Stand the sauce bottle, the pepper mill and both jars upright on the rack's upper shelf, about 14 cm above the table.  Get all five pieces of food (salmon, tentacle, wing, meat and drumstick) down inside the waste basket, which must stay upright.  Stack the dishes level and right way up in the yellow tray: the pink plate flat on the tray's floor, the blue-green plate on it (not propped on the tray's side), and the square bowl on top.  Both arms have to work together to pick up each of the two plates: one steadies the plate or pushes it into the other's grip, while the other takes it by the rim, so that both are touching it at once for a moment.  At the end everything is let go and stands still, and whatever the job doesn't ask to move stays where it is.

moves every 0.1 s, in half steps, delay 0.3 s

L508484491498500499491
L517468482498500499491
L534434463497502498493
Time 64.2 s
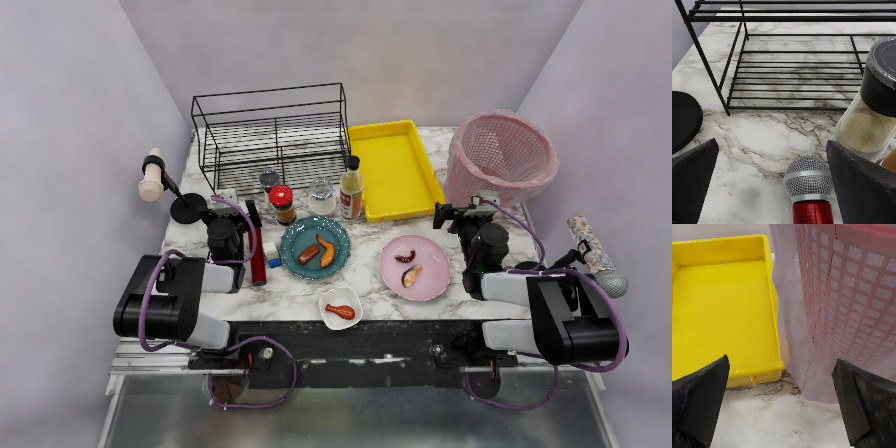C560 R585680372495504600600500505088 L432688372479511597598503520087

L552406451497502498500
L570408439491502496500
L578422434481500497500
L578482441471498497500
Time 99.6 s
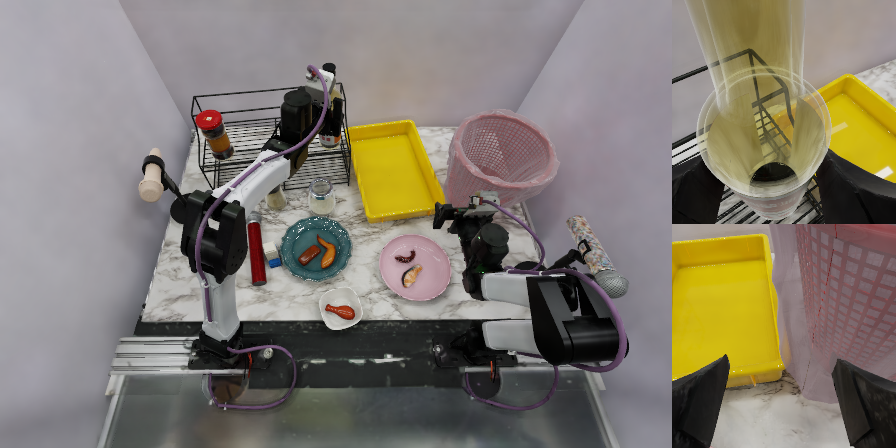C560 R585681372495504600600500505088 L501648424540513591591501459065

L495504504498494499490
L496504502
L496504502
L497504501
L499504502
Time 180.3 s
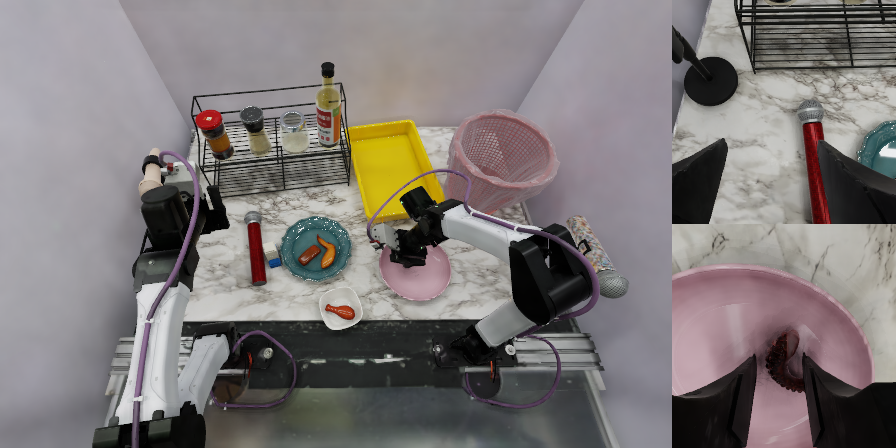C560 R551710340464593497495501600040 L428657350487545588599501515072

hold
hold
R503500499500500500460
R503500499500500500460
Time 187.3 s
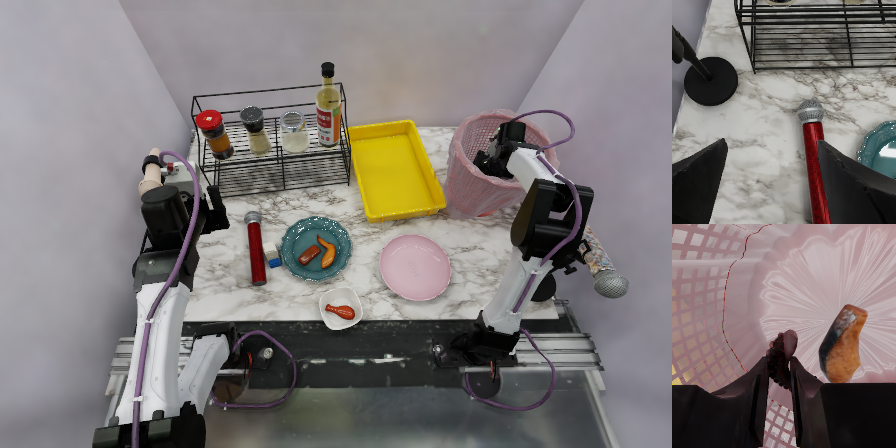C560 R605702400490588546589529464019 L428657350487545588599501515072

R508494520508502498490
R508494520508502498490
R507494519508502498490
R508494517507502500490
R507496512
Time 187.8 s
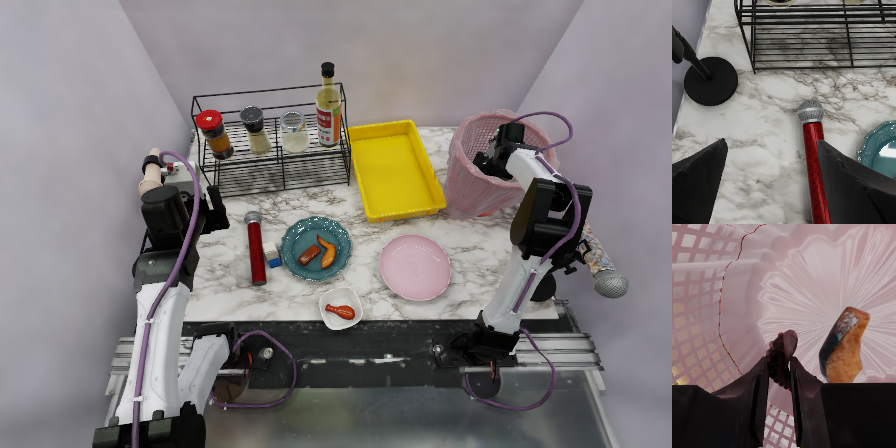C560 R605703401489588546589529464019 L428657350487545588599501515072

R504496508
R501496506
R498496503
R498496503
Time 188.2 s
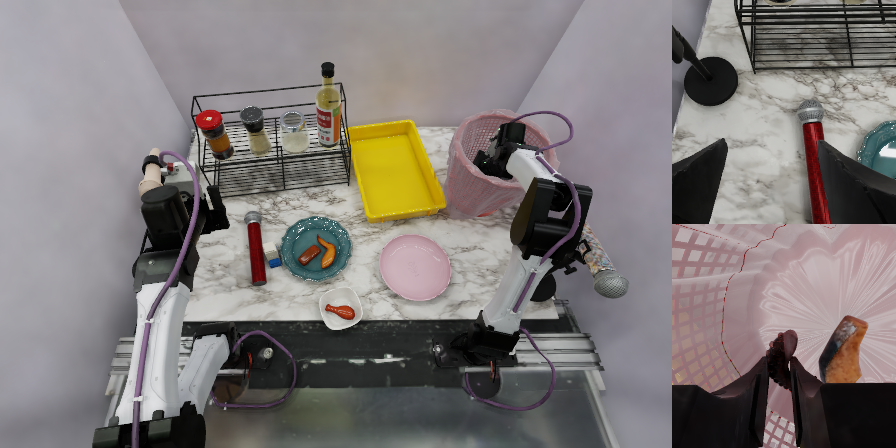C560 R606702402490587548588530464019 L428657350487545588599501515072

R499496502
R499496502
R499496502
R499496502
R499496502
hold
hold
R502496501
R502496501
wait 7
R498500499498500499514
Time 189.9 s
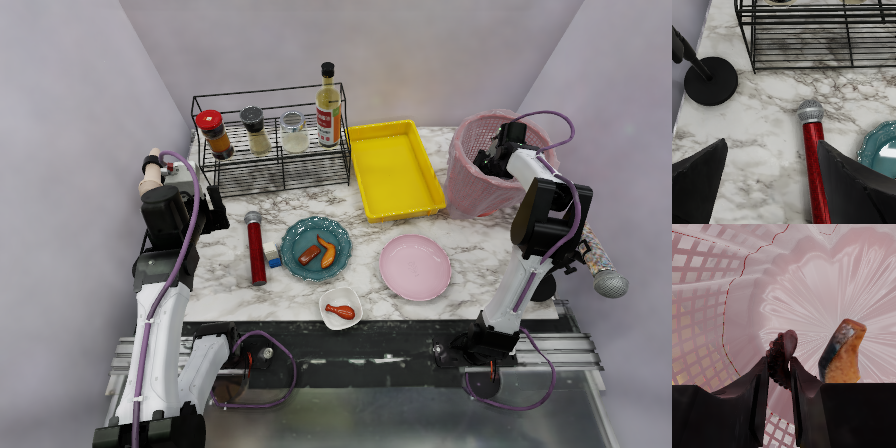C560 R606702403490587549588531464019 L428657350487545588599501515072

R498500499500500500512
R500500500498500499511
R502502497
R501502496
R501504496
R501504496
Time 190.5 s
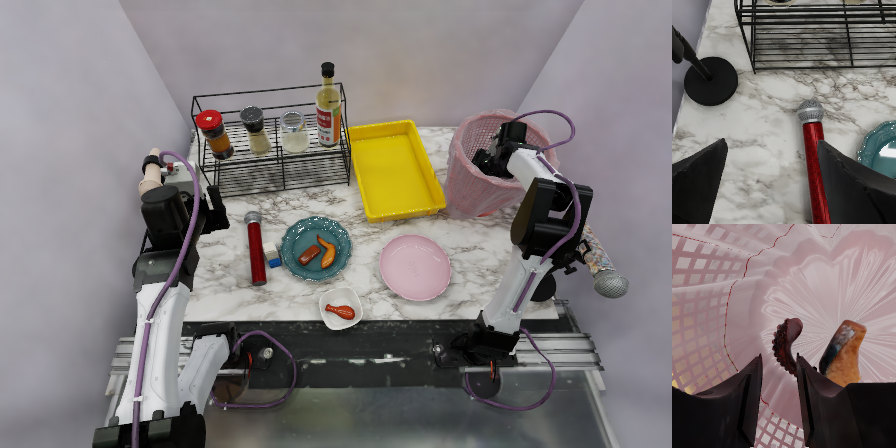C560 R606702403490587549588531464030 L428657350487545588599501515072

R502484497502500497500
R505462496503500495500
R507416497511500491500
R511374498517500485500
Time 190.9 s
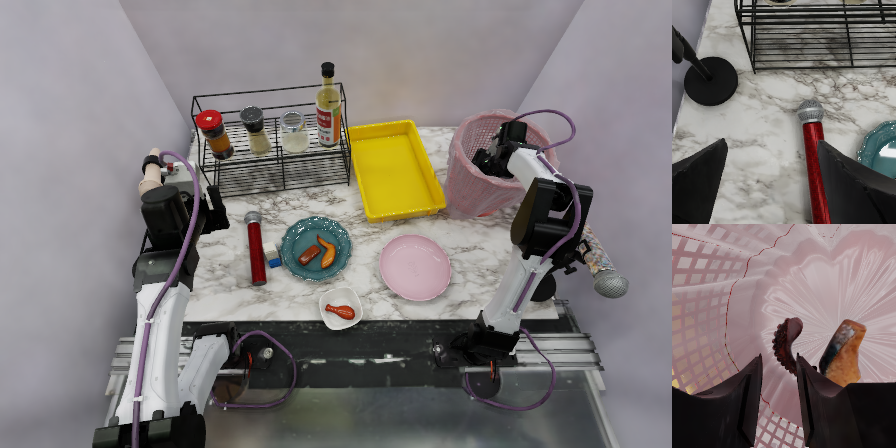C560 R606702403490587549588531464030 L428657350487545588599501515072

R512330501525500481500
R512348501524500482500
R510344499523498480500
R508354491519498479500
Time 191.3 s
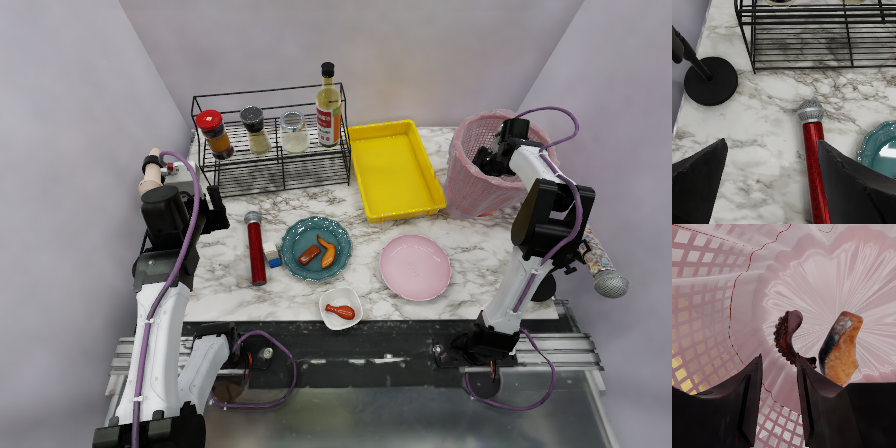C560 R607694402492586550588529464030 L428657350487545588599501515072

R506350487517498478500
R503334485520496477500
R502318482521496476500
R478334471521484476523
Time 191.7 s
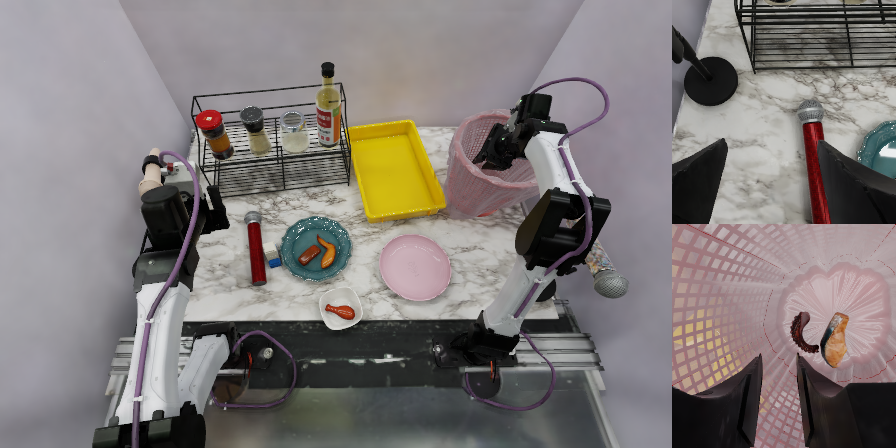C560 R609673405498581559590527466030 L428657350487545588599501515072

R459362458518472476523
R430432443509460480518
R414472442504450483500
R434490455503460488500
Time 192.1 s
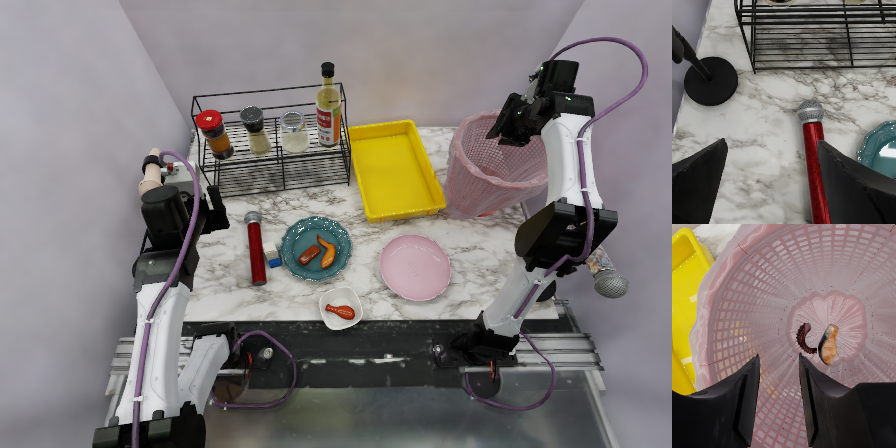C560 R608649405502572569594522473052 L428657350487545588599501515072

R429502462504456491500
R424506466507454490500
R436504474507460493500
R424496473512454493500
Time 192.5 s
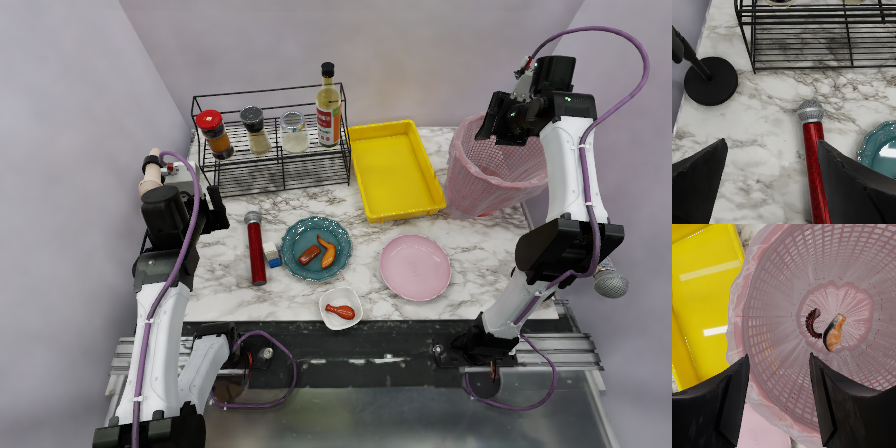C560 R598646397494573568598517491053 L428657350487545588599501515072

R421488474516452494500
R436490477514460493500
R424492473513456494500
R420494473516452494500
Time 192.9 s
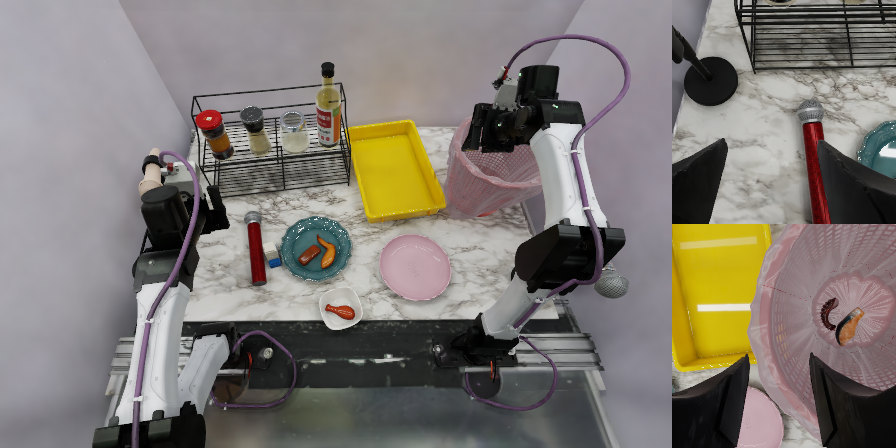C560 R589650392483575564599514509053 L428657350487545588599501515072

R433496477512460496500
R425500472512456496500
R421498471513452494500
R436500474512460496500
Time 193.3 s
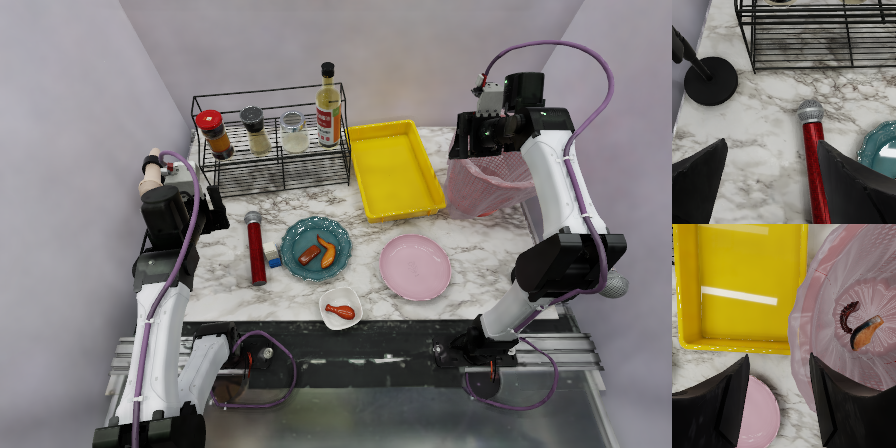C560 R579652388473575560595512528053 L428657350487545588599501515072

R426502467512454496500
R421504466512452496500
R435502471511460498500
R425506469511454498500
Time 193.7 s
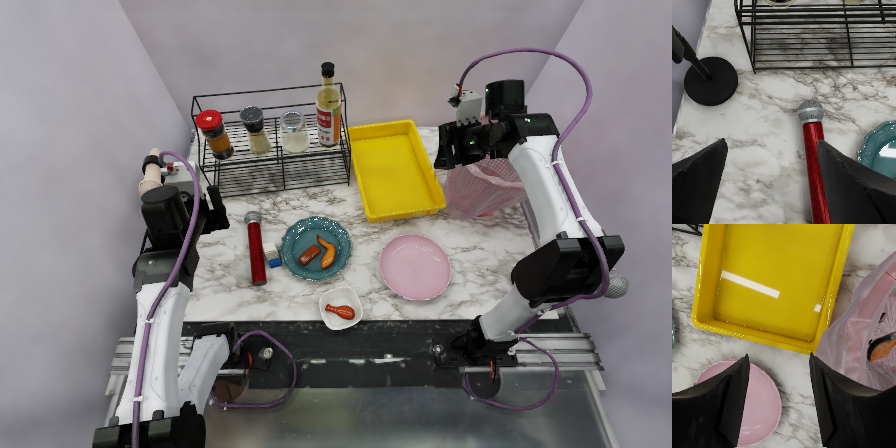C560 R570654384464575555589510544053 L428657350487545588599501515072

R422510465511452498500
R436508469510460499500
R427512465510456499500
R424512463512452501500
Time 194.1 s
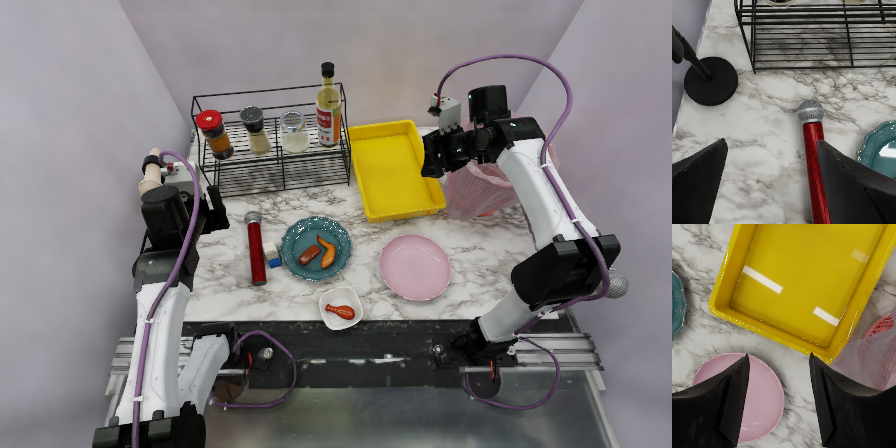C560 R561656380456576548580508560053 L428657350487545588599501515072

R436510469512460501500
R425516464510456499500
R422518465510454499500
R434514470510460499500
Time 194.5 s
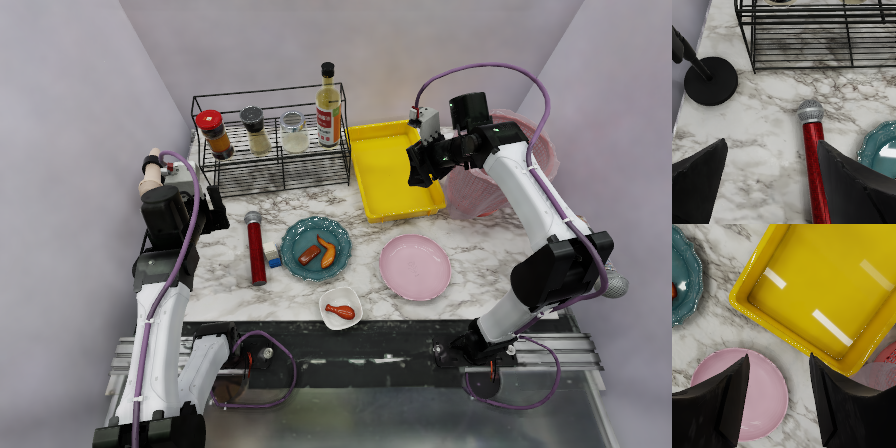C560 R551660375449577539567506574053 L428657350487545588599501515072

R427526465507454500500
R425536464506452499500
R435538471503460499500
R426548467501456498500
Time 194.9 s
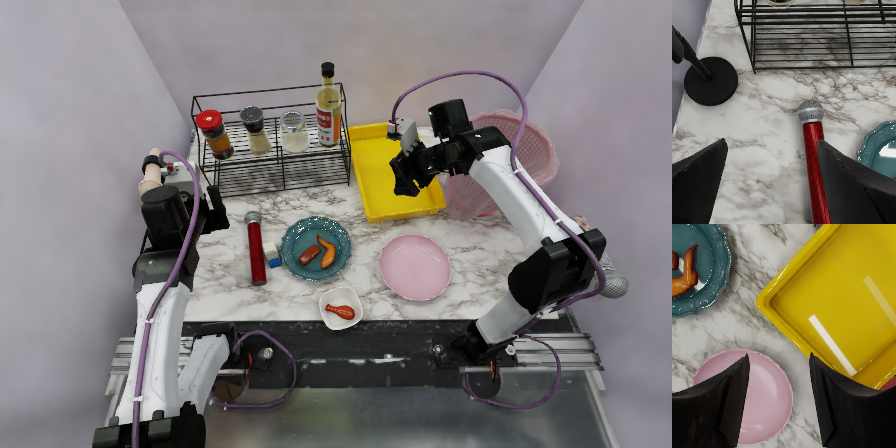C560 R542661371444576532553503585053 L428657350487545588599501515072

R424552466499454497500
R434546470501460498500
R428548464501456498500
R426544463503454499500
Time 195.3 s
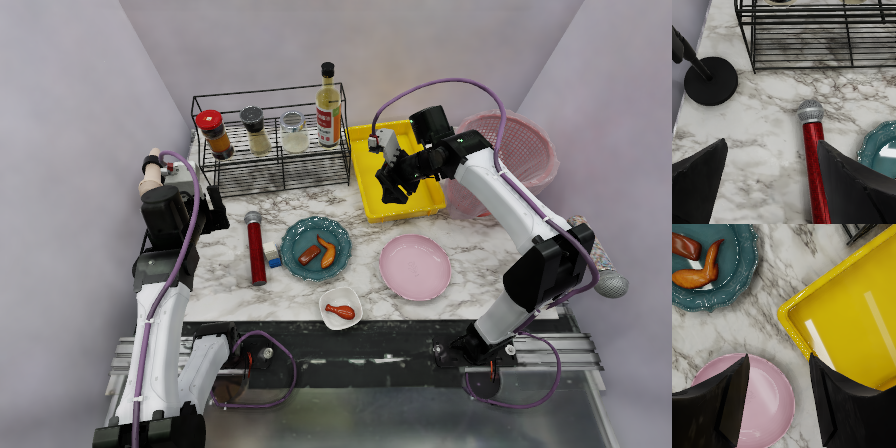C560 R533665367441578522537501593053 L428657350487545588599501515072

R435538468502458501500
R427544465502456501500
R424542466502454501500
R432530469503458502500
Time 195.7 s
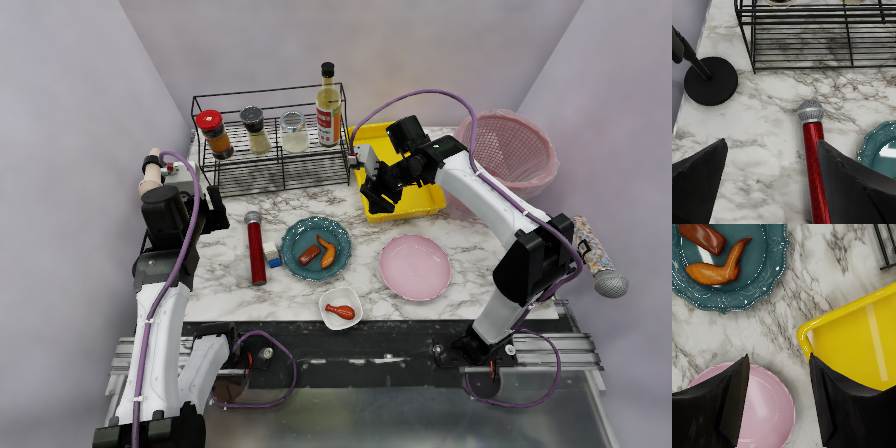C560 R523672362441580511518501598053 L428657350487545588599501515072

R424528466505456503500
R424532463503454502500
R434526465503458502500
R427534461500456500500
